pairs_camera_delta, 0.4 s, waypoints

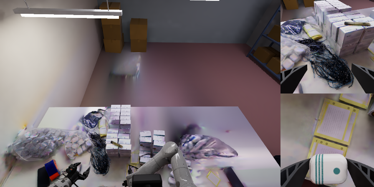R -66 702 1066, -10 51 86, 95 -22 24, 60. L -413 534 986, 25 -13 96, 94 25 -22, 90. Camera 1320, 3 -71 -71

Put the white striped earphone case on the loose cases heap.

R: position x=+3 y=-7 z=-5 rotation rx=+0.2 ry=-0.2 rz=+0.3 grip=-41
